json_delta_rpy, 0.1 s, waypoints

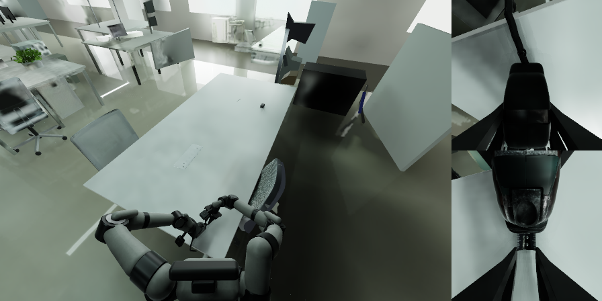R 351 57 36, -44 43 -79, 70 72 0, 22. L 290 115 73, 21 -19 -96, 69 73 0, 42. Camera -95 -53 1141, 70 -1 -72, -1 -100 0

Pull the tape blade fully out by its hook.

{"right": {"position": {"x": 41.5, "y": -41.4, "z": 0.2}, "rotation": {"roll": -6.5, "pitch": -6.4, "yaw": 0.1}, "grip": 0.17}, "left": {"position": {"x": -2.9, "y": 1.1, "z": -0.9}, "rotation": {"roll": 0.1, "pitch": 0.3, "yaw": 0.0}, "grip": 0.39}}
